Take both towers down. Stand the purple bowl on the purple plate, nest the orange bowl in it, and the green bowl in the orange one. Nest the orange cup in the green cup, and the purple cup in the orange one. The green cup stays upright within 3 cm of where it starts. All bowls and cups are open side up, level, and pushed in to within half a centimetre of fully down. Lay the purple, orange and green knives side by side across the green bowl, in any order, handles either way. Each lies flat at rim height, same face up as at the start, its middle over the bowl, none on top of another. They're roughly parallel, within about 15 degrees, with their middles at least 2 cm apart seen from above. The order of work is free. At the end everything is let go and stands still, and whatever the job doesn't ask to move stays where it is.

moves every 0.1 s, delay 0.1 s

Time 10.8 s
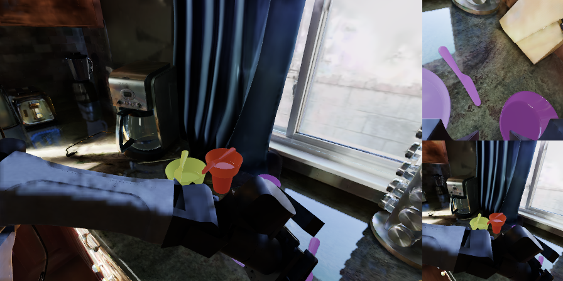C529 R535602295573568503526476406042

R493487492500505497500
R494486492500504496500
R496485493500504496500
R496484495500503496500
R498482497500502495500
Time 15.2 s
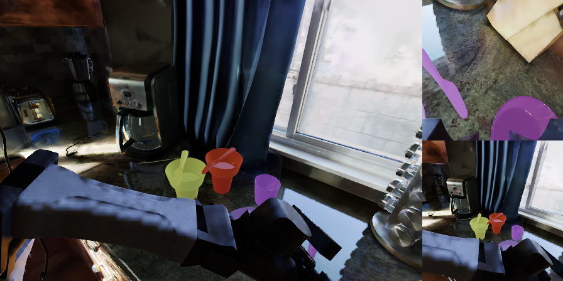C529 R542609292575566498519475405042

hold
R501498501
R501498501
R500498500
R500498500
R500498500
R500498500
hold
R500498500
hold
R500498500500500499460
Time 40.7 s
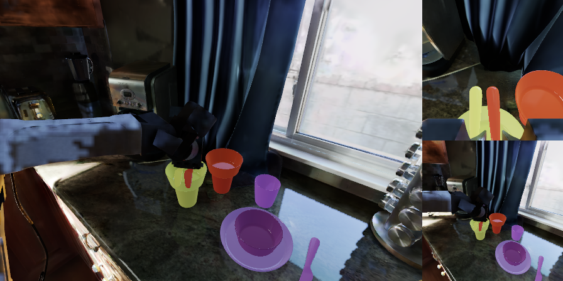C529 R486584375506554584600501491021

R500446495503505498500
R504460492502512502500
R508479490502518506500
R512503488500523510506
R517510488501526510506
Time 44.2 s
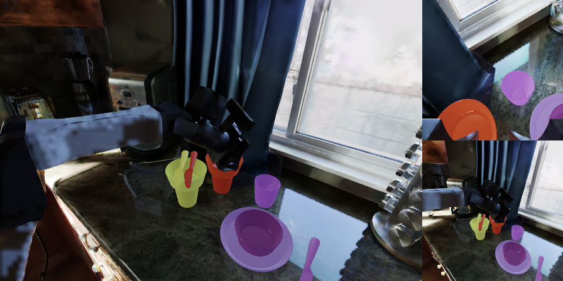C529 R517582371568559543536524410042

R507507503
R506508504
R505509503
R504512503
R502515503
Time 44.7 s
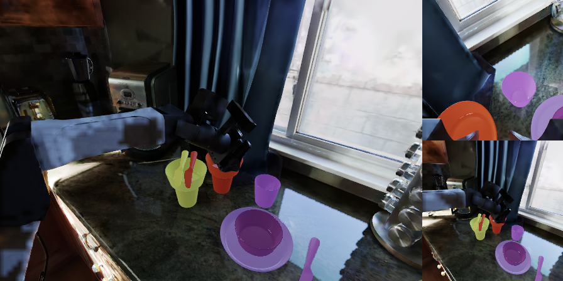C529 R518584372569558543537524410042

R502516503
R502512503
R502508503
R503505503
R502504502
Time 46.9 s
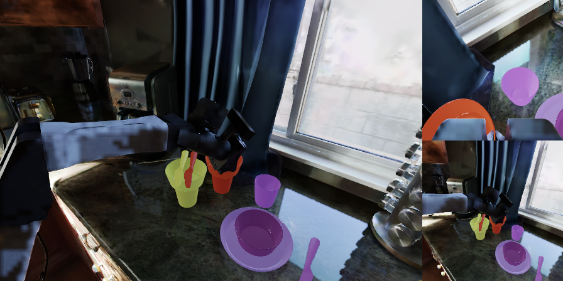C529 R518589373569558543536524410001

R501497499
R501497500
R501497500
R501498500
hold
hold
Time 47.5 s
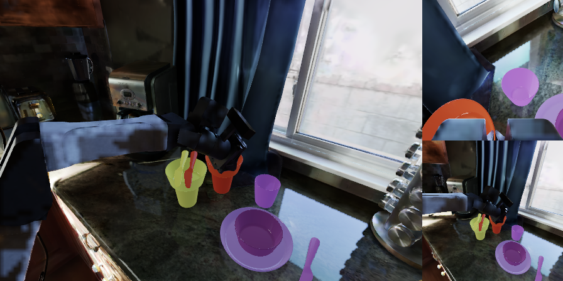C529 R518588373569558543536524410001

hold
R499485499501500498499
R498470498502500496499
R497452497503500495499
R496440497504500493499
R496433493504500493499
R495435489502500494499
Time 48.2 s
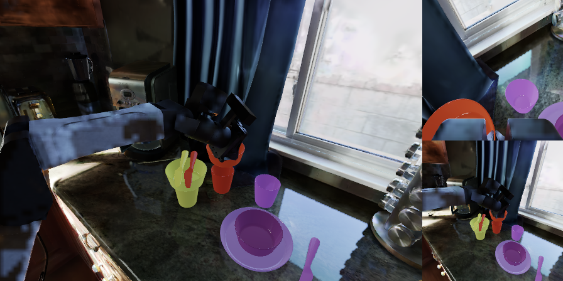C529 R519573373572552546538526411001

R498458474500500498499
R502483463497500501499
R507510452494500506499
R508523448494499507499
R504524452496498505499
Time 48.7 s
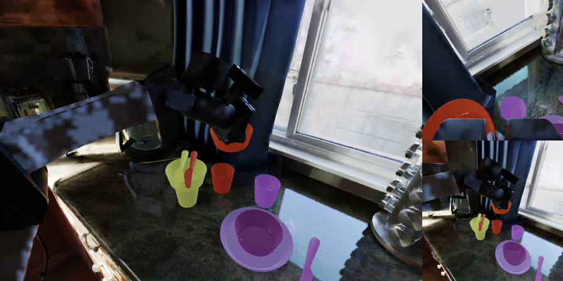C529 R522562364575549544537525410001

R499518463498496503499
R501512473500495500499
R505509478502495497499
R507512478502496496499
R509514474502496496499
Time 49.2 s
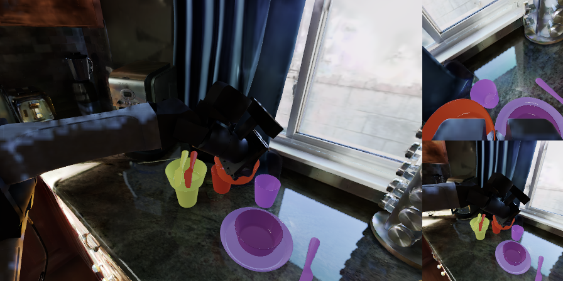C529 R524577347569560541534524409001

R511513474502497496499
R510509476502496496499
R508503481502496495499
R506499486502496494499
R504499489502496494499
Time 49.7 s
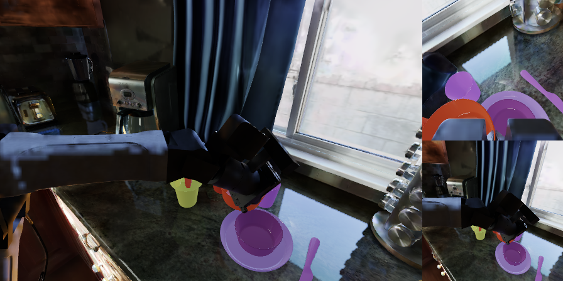C529 R529587337567562541533524409001

R502498490502497495499
R501495490502497495499
R501492491502498495499
R501491492502498495499
R501492492502498495499
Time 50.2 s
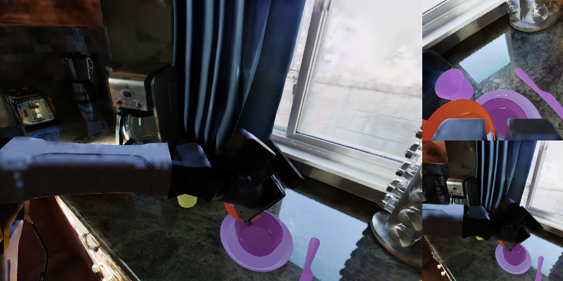C529 R530591333567562542534524409001

R500493492502498495499
R500494492502498496499
R499491494502498496499
R499488497502498495499
R498488499501498495499
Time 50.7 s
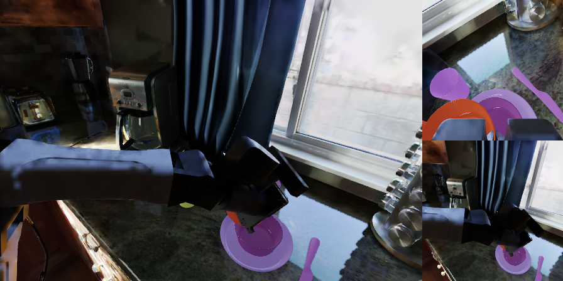C529 R530592331567561542534525409001

R498489499501498496499
R497489499501498496499
R497489499501498496499
R498490499501499496499
R500492499501499497499
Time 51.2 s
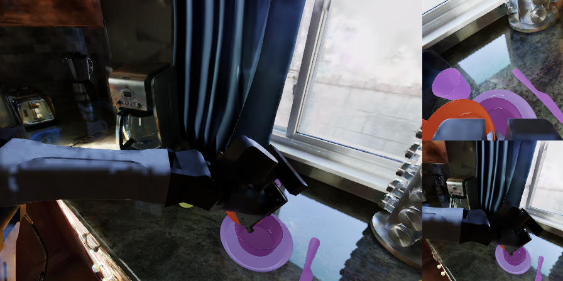C529 R530590331567560543536525410001

R501496499
hold
R500503499
R499503500
R499503500
R500502500
R500502500
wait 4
R509504493
R518507487
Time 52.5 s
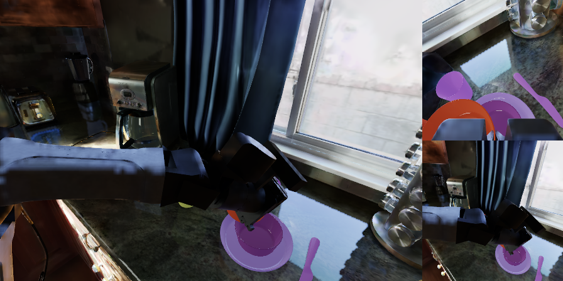C529 R530589331569558544537524411001

R525511482
R529517481
R520526488
R513531496
R507523502
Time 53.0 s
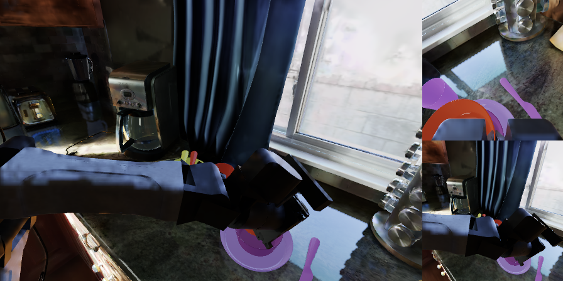C529 R538592323569558543535525410001

R505523505
R505526504
R504529503
R504525503
R504522503
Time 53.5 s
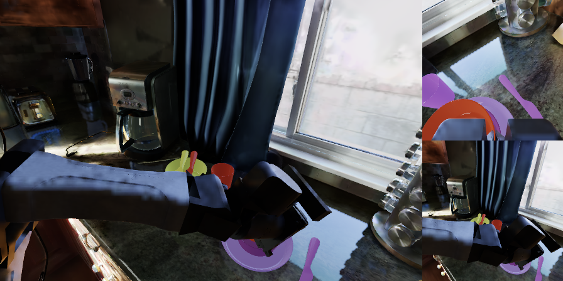C529 R538597324569558544536525410001

R505520503
R504522503
R503523503
R503524503
R503523503
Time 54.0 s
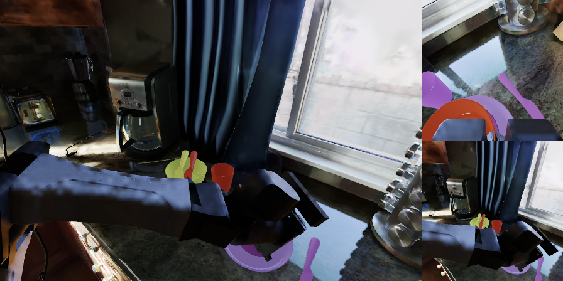C529 R538600324569557544537525410001

R503520503
R503517503
R503515503
R503515502
R501515502
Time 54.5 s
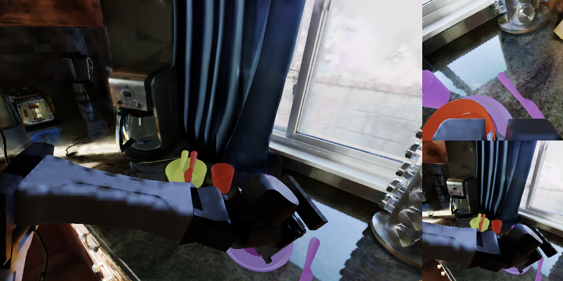C529 R539602324569557544537524410001

R500510501
R500504501500500501515
R500498502500500499515
R500498501500500499513
hold
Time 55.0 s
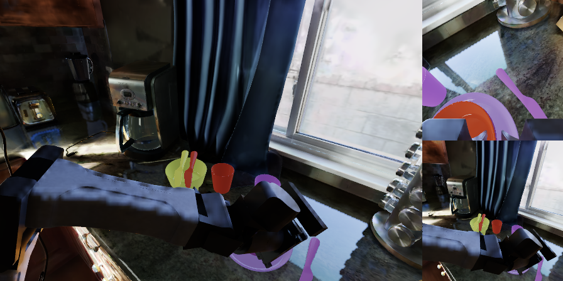C529 R539605324569558544537525410016

hold
hold
hold
hold
hold
R500498500
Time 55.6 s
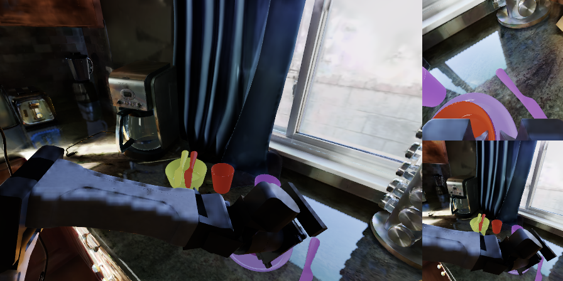C529 R539606324568558544537525410015

R500498500
R500498500
R500498499
R500498499
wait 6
R500483498500500499500
R500468496501500498500
R498450495501499497500
R497434495501497495500
R485438504501491496500
R472451513500486497500
R465471518499484501500
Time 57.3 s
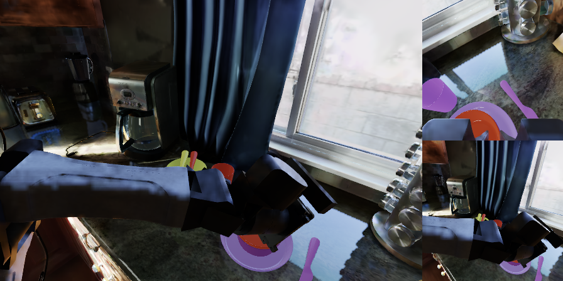C529 R538588324569554547542523412015

R460486524498481504500
R458492530498478505500
R461491529499479504500
R460486530500479502505
R460481530500478501505
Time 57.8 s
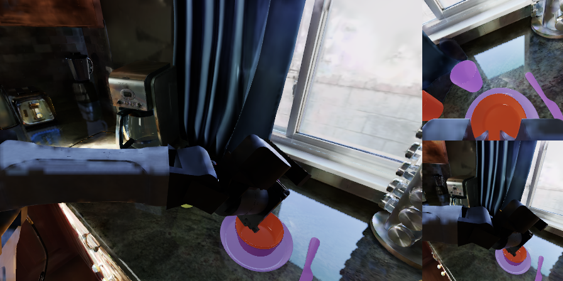C529 R525587332554560559558524422016

R466480526500481500500
R464479528500480500500
R461479528500479501500
R463480525501481501500
R462480525501480500500
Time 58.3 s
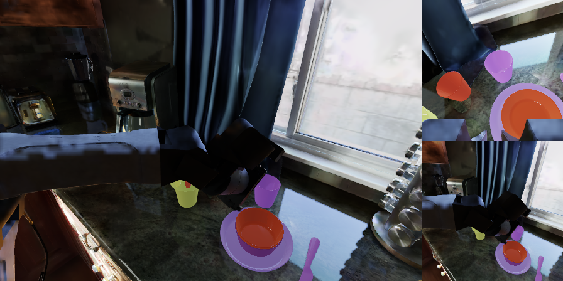C529 R513583343538562569574525437020

R463483523501481500500
R466484521501483500500
R470484518501485500500
R474485515502487499500
R479486512502489499500
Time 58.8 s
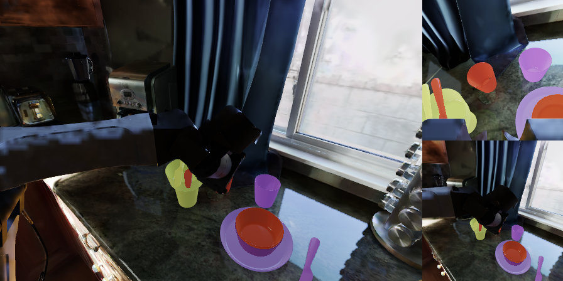C529 R503581350524562574584526452020

R482488510502491499500
R484488509502492499500
R485487510502493499500
R486487509502493499500
R487487509502493498500
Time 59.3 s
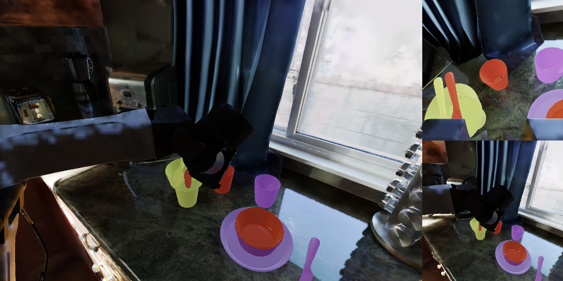C529 R498581353517563576587527458020

R488487509502494498500
R490489507502495499500
R492488505502496499500
R494488504502497498500
R496488503502497498500
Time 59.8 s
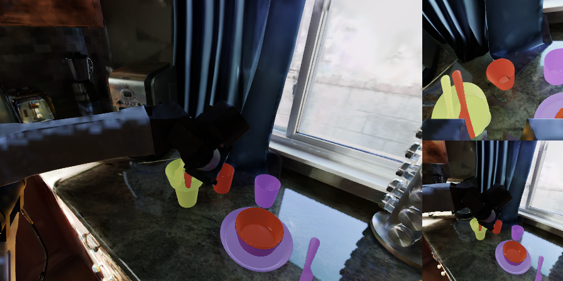C529 R496580354515563576588527461020

R496489503502497498500
R496489503503498498500
R496491503502498499500
R497494503
R498496502
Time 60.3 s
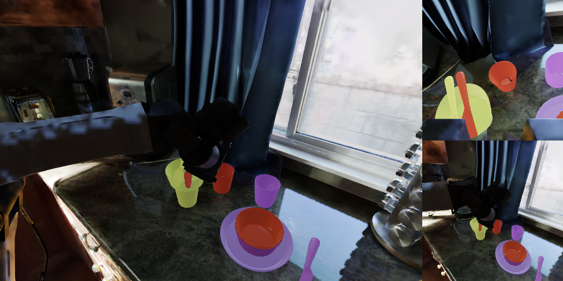C529 R496578354514562577589526463020

R499498501
hold
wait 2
R503500509
R506501519
R507499527501500498505
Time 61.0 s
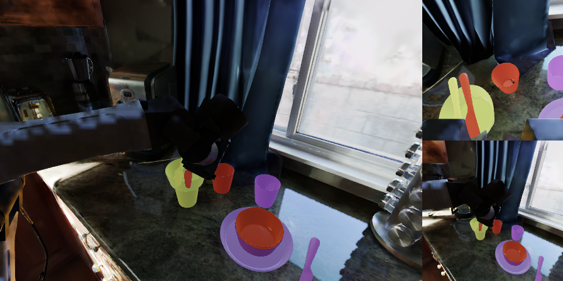C529 R495576356514561578590525464020

R508504530501502498505
R511521522499503501500
R514532514498505502500
R516534507497505503500
R514538503496505504500
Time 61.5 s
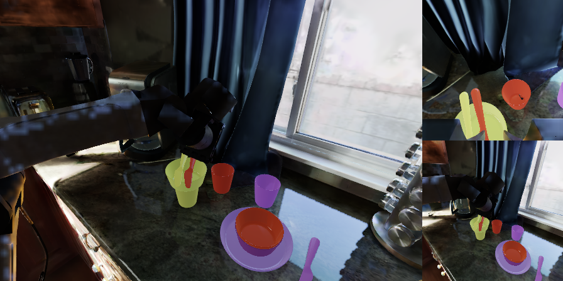C529 R493574365514558581592523468025

R513534503496504503500
R511534504497504503500
R510531503497503503500
R509530503497503503500
R509527503497503502500
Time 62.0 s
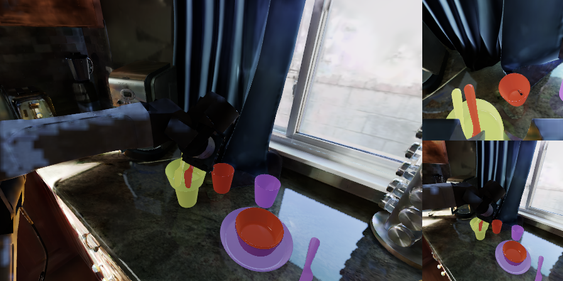C529 R494579365513559580591525467025

R509529503497503503500
R508530503497503503500
R508530502497503503500
R508528502497503503500
R508524502497503502500
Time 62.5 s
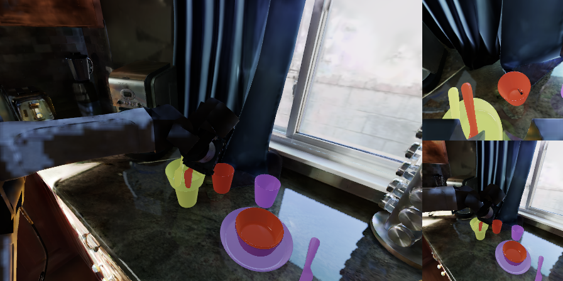C529 R494582365513559580591525467025

R508521502497503502500
R508521501497503502500
R507522501497503503500
R507522501497503503500
R507520501497503503500
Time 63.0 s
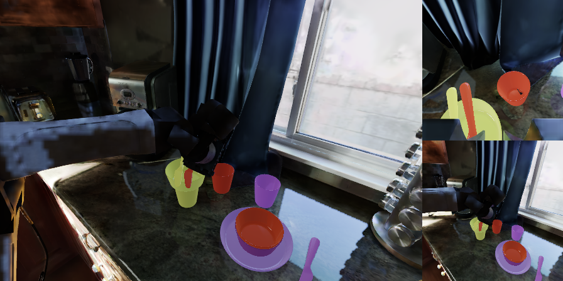C529 R495584366514559579591525466025

R505516500498502502500
R503509500
hold
R501497501
R500497500
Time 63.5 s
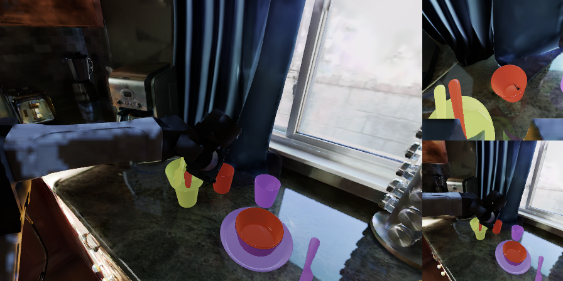C529 R496589366514561578589526463025

R499497500
R499498500
R499498500
R499498500
R499498500
R499498500
R499498500
R499498500500500500475
R499498500500500500474
R499498500500500500487
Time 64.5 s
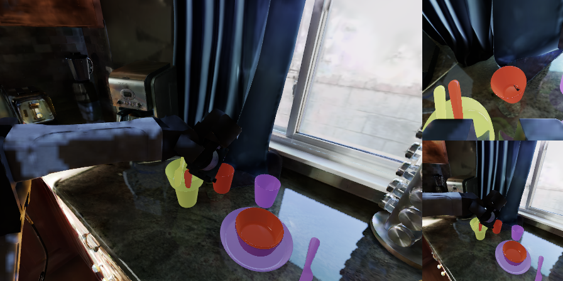C529 R496589366514561578589526463001

R499498500
R499498500
R499498500
hold
R499498500
R499498500
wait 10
R500486498501500499499
R499473498501500498499
R500462496502501496499
R502458494502503496499
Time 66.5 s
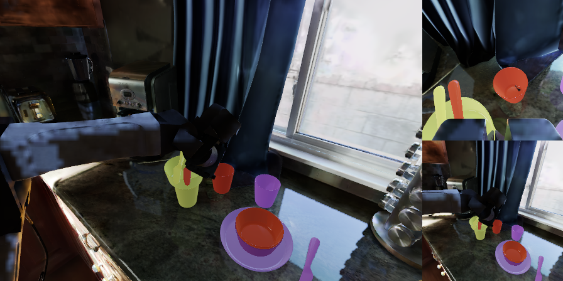C529 R496582366515561578590525464001

R509472483501510499499
R516484472500518501499
R523495465500523502499
R530501459500527501499
R535508461500527501499
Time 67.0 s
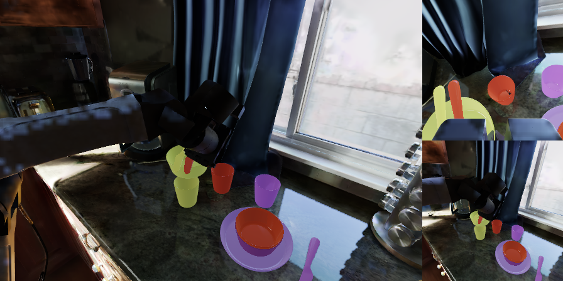C529 R500574358529561574582524448001

R538511465501527500499
R539513468501526500499
R538513468501526499499
R537512467501526498499
R537513467501526497499
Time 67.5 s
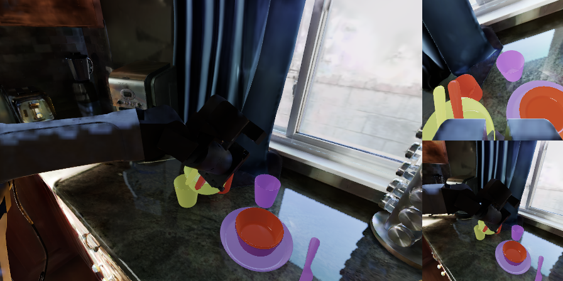C529 R511581345548564560560526424001

R528507476501519496499
R526505477502518496499
R525502478502516495499
R524504477502516495499
R520503480502513496499
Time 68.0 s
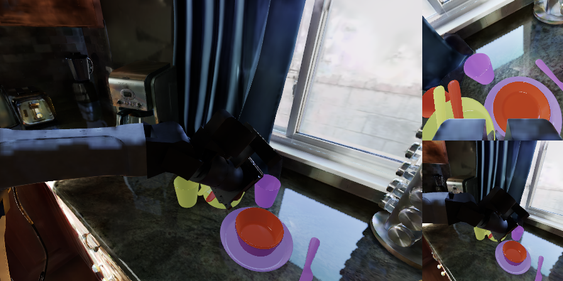C529 R517585338558565549544525414001

R518502483501511496499
R516500486501510496499
R516501487501509496499
R515503486502508496499
R514505486502508497499
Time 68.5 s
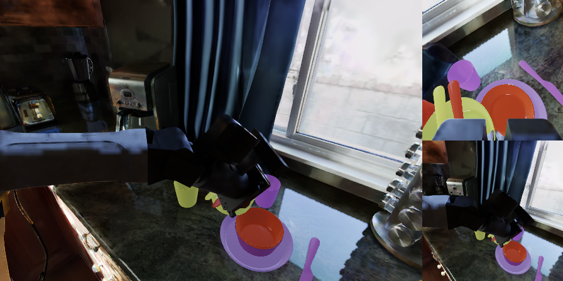C529 R522585334565564541534524409001

R513506486501508497499
R513504487501507497499
R513503489501506497499
R511503491501504497499
R509503492501503497499
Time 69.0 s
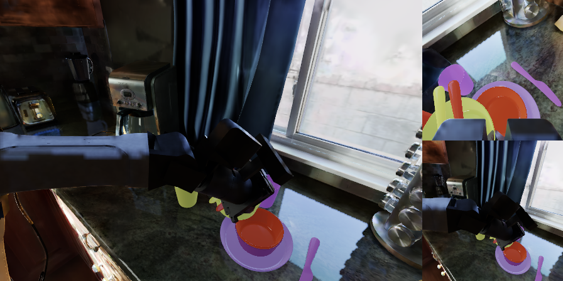C529 R523587331567564537528524407001

R508504494501502497499
R508504494501502498499
R507503494501502498499
R506501495
R504502497
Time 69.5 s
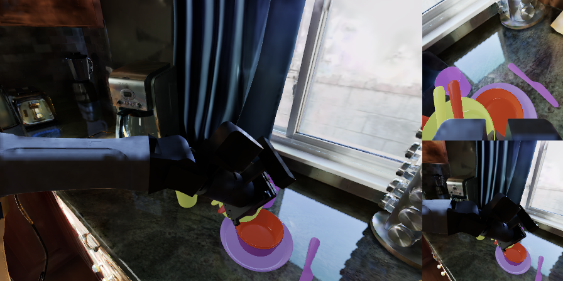C529 R525587329569563536526524407001

R502501500
hold
hold
hold
hold
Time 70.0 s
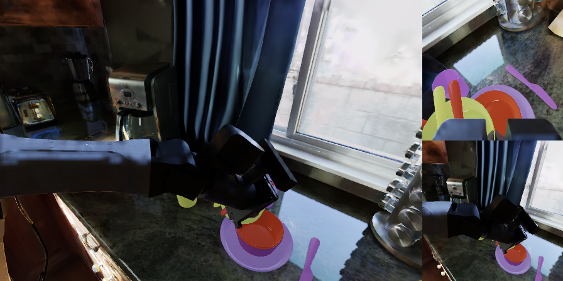C529 R526587329570562536526524407001

hold
R510502495
R521504490
R531506485
R536511483
R525522489499498502499
R514529496499496503499
R505524503499495502499
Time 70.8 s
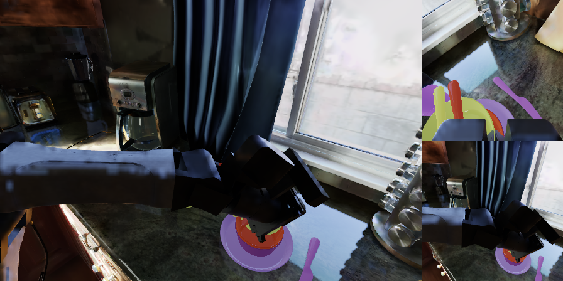C529 R537590322572561533522524406001

R503525505500495501499
R502528504500496502499
R502529504500497502499
R502523503500497502499
R503521503500497501499
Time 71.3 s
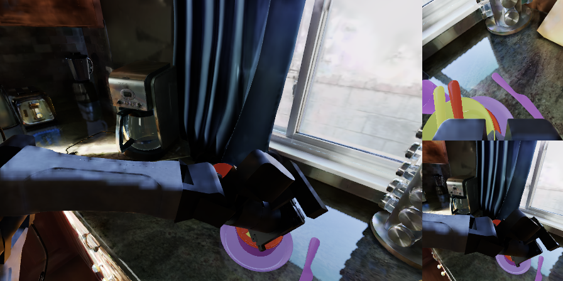C529 R537595322571561534524524406001

R503521503500497501499
R502523503500497502499
R501524503499497503499
R501523502499497502499
R501524502499498502499
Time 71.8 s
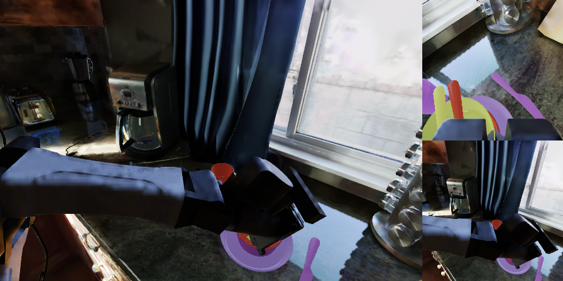C529 R537597323572560534524524406001

R500522502499498503499
R500518502499498503499
R501514502500498502499
R501514502500498502499
R501515502499498502499
